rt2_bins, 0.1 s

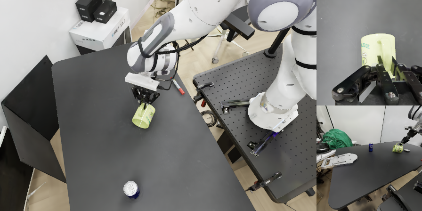R 478 -276 104, 34 33 -88, 69 -72 0, 18. Camera 617 196 894, -22 -48 -85, -91 42 0

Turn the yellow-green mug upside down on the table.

0 128 128 129 128 128 128 254
